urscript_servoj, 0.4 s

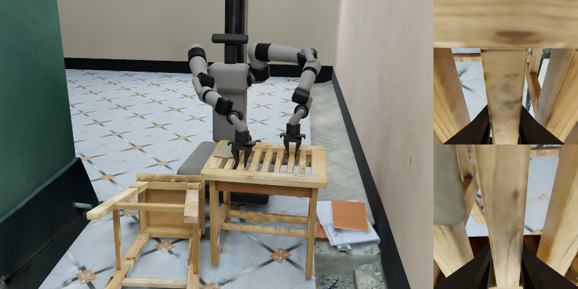R joints -58 -29 -21 -33 -87 -54 -73, 540 170 -144, 19 3 -98, 1 100 4, 26. L joints -78 68 -83 -88 -69 -54 -18, 397 355 -144, 18 2 -98, -4 100 1, 24. Camera 2079 452 510, -91 -23 -34, -24 97 0
servoj([-1.0093, -0.4991, -0.3697, -0.5755, -1.5228, -0.9358, -1.2779]) # right
rq_move(181) # right
servoj([-1.3619, 1.1920, -1.4429, -1.5301, -1.2009, -0.9486, -0.3229]) # left
rq_move(187) # left

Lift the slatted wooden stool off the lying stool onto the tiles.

servoj([-0.9510, -0.5373, -0.3362, -0.6098, -1.6485, -0.9562, -1.2735]) # right
rq_move(255) # right
servoj([-1.3365, 1.1942, -1.4423, -1.5209, -1.2230, -0.9162, -0.2940]) # left
rq_move(255) # left
